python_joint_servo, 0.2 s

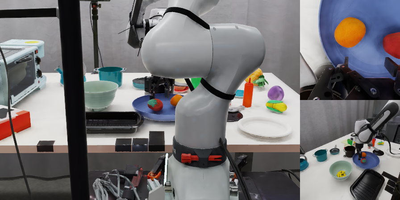R joints 11 33 -4 -109 4 143 -40, 626 80 33, 0 0 -100, -71 71 0, 79. Camera -755 99 480, 95 1 -31, 1 -100 0
arm.servo_j([0.197, 0.579, -0.073, -1.904, 0.071, 2.502, -0.700])
arm.gripper.move(0.079)

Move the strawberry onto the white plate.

arm.servo_j([0.202, 0.438, -0.065, -1.976, 0.043, 2.428, -0.771])
